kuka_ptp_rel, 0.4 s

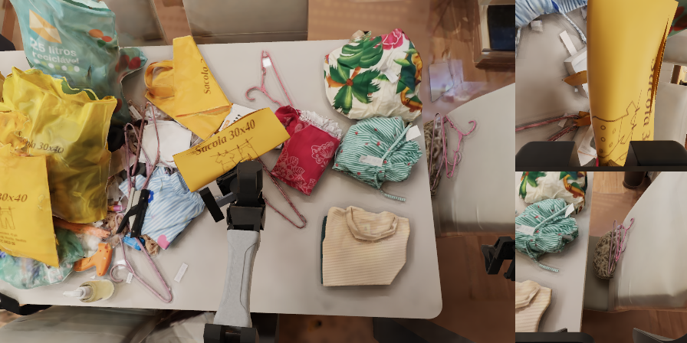R joints 1 74 72 -43 0 -1, 336 -296 223, 71 1 -70, 3 -100 1, 74. L joints -3 117 97 -29 -26 -111, 564 306 158, 62 40 -68, 62 28 73, 11. Camera 319 195 1057, 24 8 -97, 1 -100 -8

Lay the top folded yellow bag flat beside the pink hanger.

L: PTP_REL {A1 6.07, A2 -23.72, A3 -28.36, A4 7.35, A5 21.02, A6 17.18}
L: GRIP(0.0)
